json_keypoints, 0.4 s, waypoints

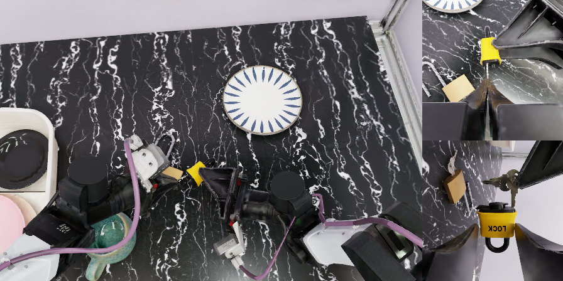R 303 -35 111, 31 93 -21, 9 19 98, 47. L 297 32 141, 44 -81 -39, -87 -49 5, 2. Camera 55 -33 847, 41 -2 -91, -9 -100 -1
{"right": {"points": [266.3, -146.8, 136.9, 300.2, -41.9, 78.8, 306.3, -29.1, 143.9]}, "left": {"points": [244.5, 129.2, 187.9, 287.4, 26.3, 142.0, 306.8, 37.4, 140.8]}}

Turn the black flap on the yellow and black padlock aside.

{"right": {"points": [272.5, -152.0, 137.8, 308.8, -40.0, 112.6, 309.5, -37.5, 132.9]}, "left": {"points": [236.4, 124.9, 193.2, 282.8, 29.6, 136.1, 299.4, 40.7, 134.6]}}
